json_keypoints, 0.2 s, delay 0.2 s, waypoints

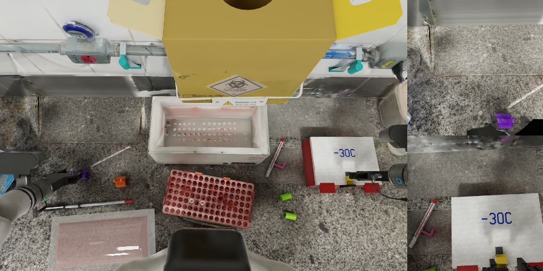R 249 -427 144, 14 1 -99, 1 -100 0, 37. L 257 402 86, 42 0 -91, 0 -100 -1, 41. Camera 149 5 845, 29 0 -96, 1 -100 0
{"right": {"points": [231.6, -427.8, 263.2, 248.8, -398.5, 144.6, 249.2, -455.8, 144.4]}, "left": {"points": [206.4, 401.1, 194.6, 256.5, 371.0, 85.5, 256.7, 432.3, 85.8]}}

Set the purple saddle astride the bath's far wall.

{"right": {"points": [232.3, -427.3, 263.4, 249.7, -398.7, 144.8, 250.2, -454.7, 144.6]}, "left": {"points": [212.1, 401.2, 157.3, 261.7, 368.9, 48.5, 263.4, 430.4, 48.4]}}
